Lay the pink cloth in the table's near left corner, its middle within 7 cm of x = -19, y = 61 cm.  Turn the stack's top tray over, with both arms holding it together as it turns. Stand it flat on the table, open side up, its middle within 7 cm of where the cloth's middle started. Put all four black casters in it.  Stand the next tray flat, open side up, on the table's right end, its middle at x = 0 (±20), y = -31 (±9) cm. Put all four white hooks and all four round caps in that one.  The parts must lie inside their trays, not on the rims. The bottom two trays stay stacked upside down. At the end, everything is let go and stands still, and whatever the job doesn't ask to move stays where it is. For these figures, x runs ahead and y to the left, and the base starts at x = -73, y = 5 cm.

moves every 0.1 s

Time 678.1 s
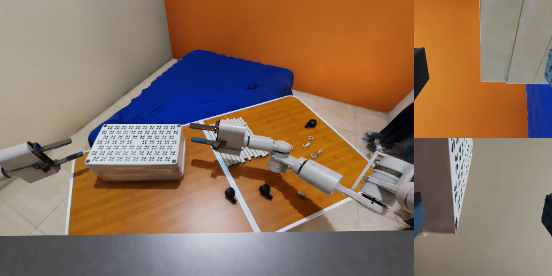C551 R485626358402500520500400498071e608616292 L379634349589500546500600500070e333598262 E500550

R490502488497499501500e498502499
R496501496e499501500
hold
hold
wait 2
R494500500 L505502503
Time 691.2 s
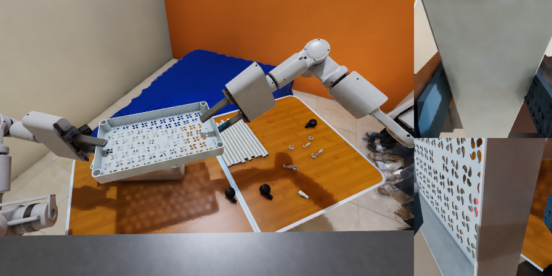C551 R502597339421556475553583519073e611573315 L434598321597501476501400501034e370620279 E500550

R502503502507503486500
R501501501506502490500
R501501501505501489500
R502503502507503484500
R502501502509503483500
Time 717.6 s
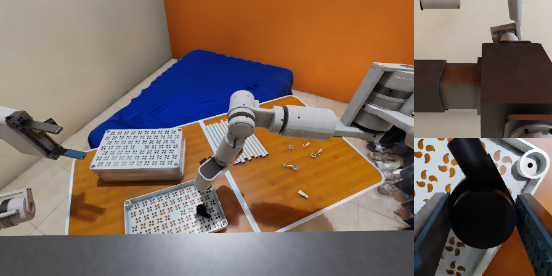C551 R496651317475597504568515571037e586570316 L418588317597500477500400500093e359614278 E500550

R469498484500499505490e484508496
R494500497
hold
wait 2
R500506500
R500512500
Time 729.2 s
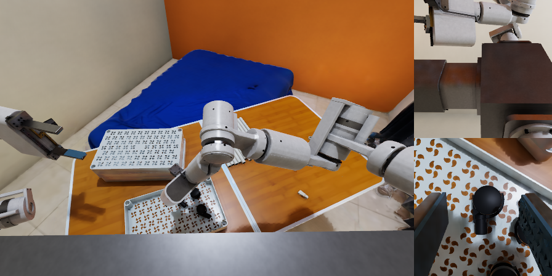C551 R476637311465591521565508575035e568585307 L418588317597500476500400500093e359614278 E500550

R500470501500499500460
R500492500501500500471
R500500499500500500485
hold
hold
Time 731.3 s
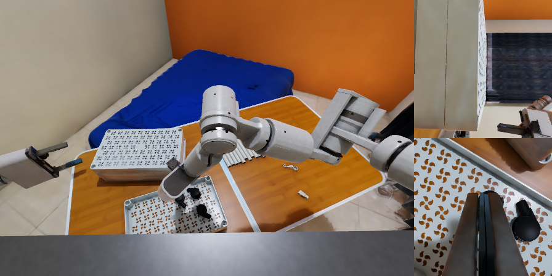C551 R475632311464591521565508576000e567581308 L376639347587504548504400501093e344612258 E500550

hold
hold
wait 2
R497499505499503502500e501503499
R491497520495510507500e504510498
R487496540489518513500e508518497
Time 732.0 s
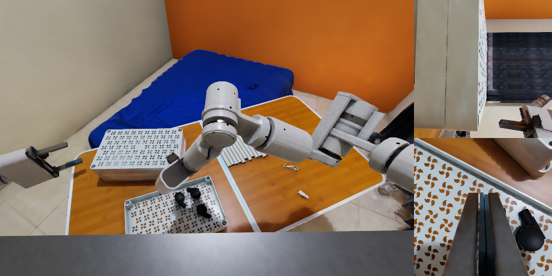C551 R473630316460589519571517569000e568584307 L376639347587504548505400501093e344612258 E500550

R491500559486525516500e512525496
R502507572485530516500e514528494
R515517576484531515500e515528493
R525526570486529512500e515526492
R529528555489523508500e512521493
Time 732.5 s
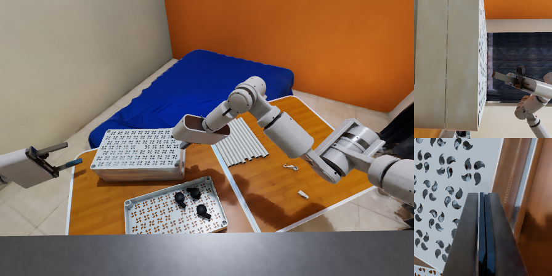C551 R478637353447582522585550518000e574596304 L376639347587504548505400501093e344612258 E500550

R521519532493514505500e508513495
R509508512497506502500e503506498
R501502502
hold
hold
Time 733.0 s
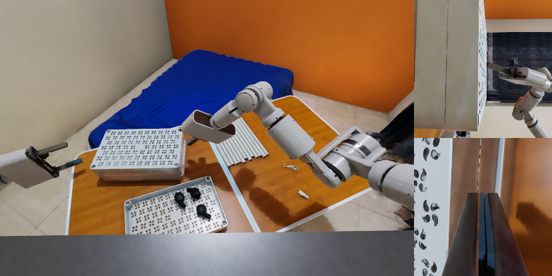C551 R482641359447582523585553508000e576599303 L376639347587504548505400501093e344613258 E500550

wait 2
R497504500 L505501503
R493509500 L510503506
R491510500 L512503507501499500500
R491510500 L512503507
R492509500501499500500 L511503505
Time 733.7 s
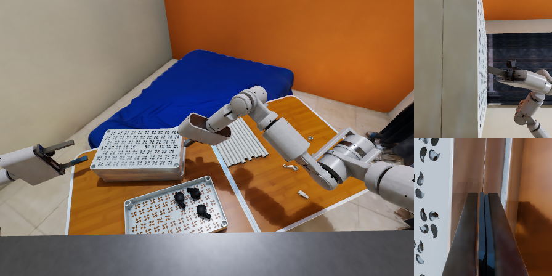C551 R478645359447581523584553508000e573599302 L381639350587504549505400499093e346615258 E500550

R490504500 L510502505
R487501500e494490504 L510503505
R485500500e493488504 L510503505
R486499500 L510502506
R488499499 L509502505
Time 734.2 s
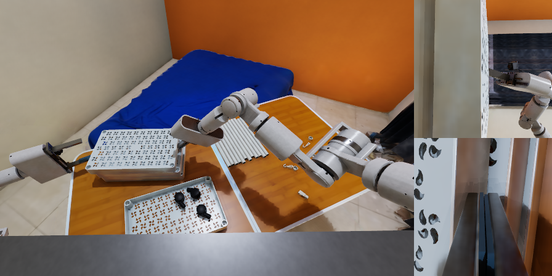C551 R472646359447581523584553508000e569596302 L386641352587504549505400500093e349617259 E500550

R487499500 L509502505
R486500500 L511503506
R485499499 L512503506
R485499500 L511502506
R491499500e496490503 L506501503
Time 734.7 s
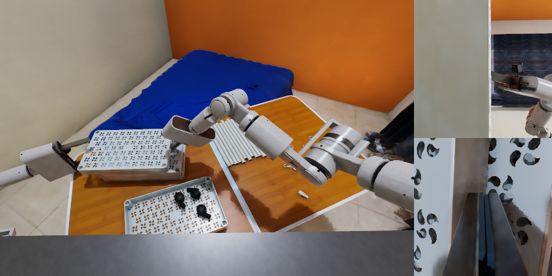C551 R465646358447581523584553508000e563592302 L391642355587504549505400500093e351618259 E500550

R497500499e502494504 L502500501500500499460
R501500500 L500500500500500499460
L500500500500500500460
L500501500500500500460
L501500500500500500460
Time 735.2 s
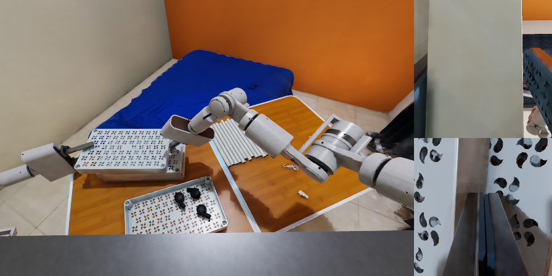C551 R464646359447581523584553508000e563591303 L391643355587504549505400500039e351619260 E500550

L500500500500500500460
L500500500500500500467
L500500500500500500466
L500500500500500500466
R509482501500500500540 L500484500500500498490
R518464501500500500540 L500468500500500497490
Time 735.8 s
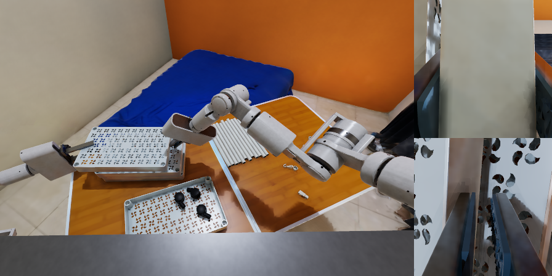C551 R467641358447582523585553509015e565590304 L392638355587502548503400500035e351619259 E500550

R523458501500500500540 L500463500500500496490
R525459501500500500528 L499463500500500496490
R515477501500500500515 L500479499
R505494501 L500495499
hold
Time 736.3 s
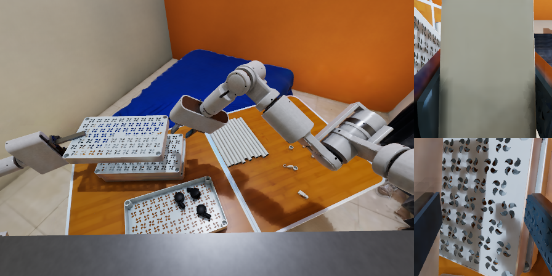C551 R474627359446581523584553508049e572586308 L391626355588499548499400500035e349618256 E500550

hold
hold
R504496502501499498500e499495502
R515483507503498493500e498480507
R529465512505495487500e496461512
R540447514506493482500e494445513
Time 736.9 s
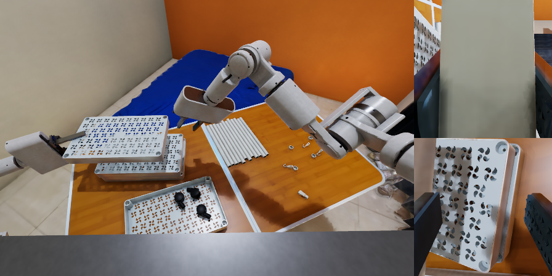C551 R484618362457587524590540516050e571575311 L391626355588499548499400500035e349618256 E500550

R547434509505494479500e493434510
R550425500505494479500e493430505
R550424491504494480500e495433499
R544430484502495483500e495440494
R534444482501497487500e496453491
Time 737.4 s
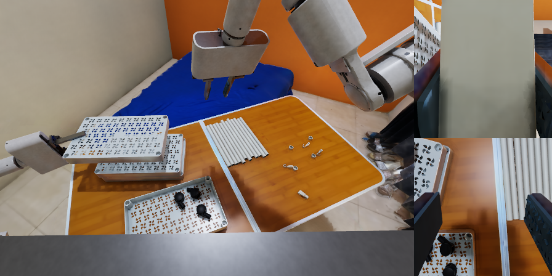C551 R508582359487595527596505527050e568544312 L391626355588499548499400500035e349618256 E500550

R520466487500499492500e497472493
R507487495500499497500e498489497
R501498499
hold
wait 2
L505495498508499500490
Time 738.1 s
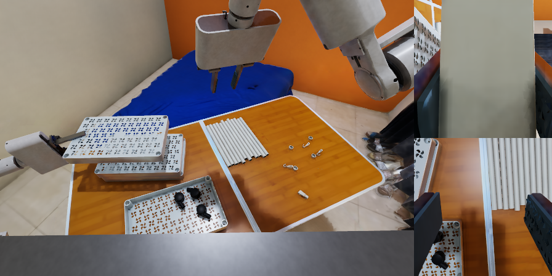C551 R511576356492596527596500528050e567537310 L392626355587498549499400497035e350619256 E500550

L511491496516498500490
L513490495518498500490
L513489495519498500490
L513489495519499500490
L513489495518499501490
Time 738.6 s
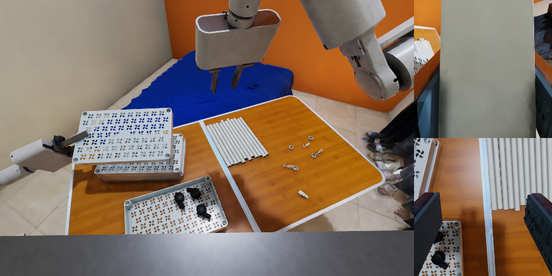C551 R511576356492596527596500528050e567537310 L398621353586482548501407464035e359625255 E500550

L513489495518498501490
L513489495519498500490
L513489495519498501490
L513489496518498501490
L513489495518499501490
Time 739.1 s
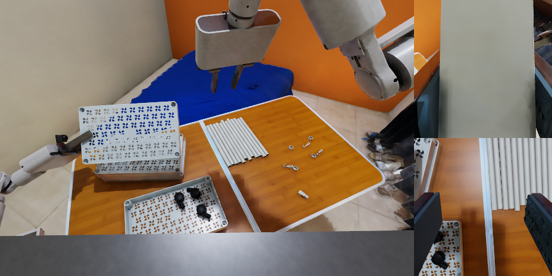C551 R511576356492596527596500528050e567537310 L405615350585468542505425434035e367629257 E500550

L513489495518499501490
L513489495519498501490
L513489495519498502490
L513489495518498502490
L513489495518498502490
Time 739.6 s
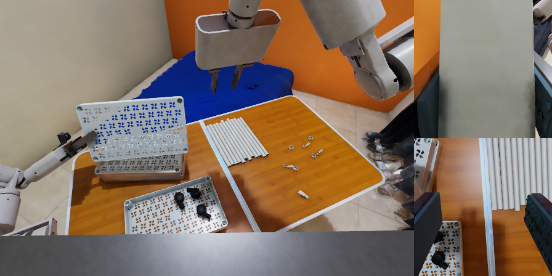C551 R511576356492596527596500528050e567537310 L412609347585458532510453412035e373629263 E500550

L513490495518499502490
L513491495519499502490
L513495495519498502490
L513498495518498503490
L513499495518499503490
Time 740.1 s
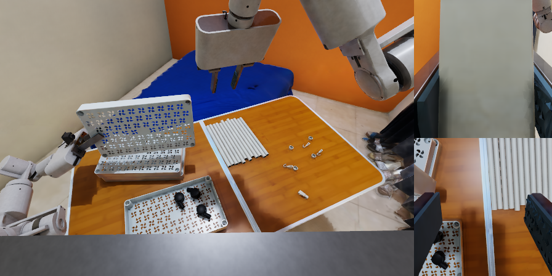C551 R511576356492596527596500528050e567537310 L419606345586453519515487402035e377627270 E500550

L513499495519499503490
L513499495519498503490
L513500495518498503490
L514500495518499503490
L514500495518499504490
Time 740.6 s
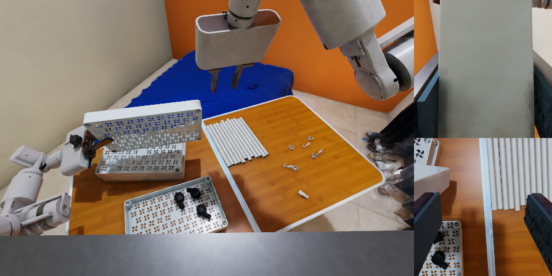C551 R511576356492596527596500528050e567537310 L426606342589454506518522404035e379624278 E500550

L513500495518498504490
L513500495518498504490
L514500495518499504490
L514500494519499504490
L513500495519498504490
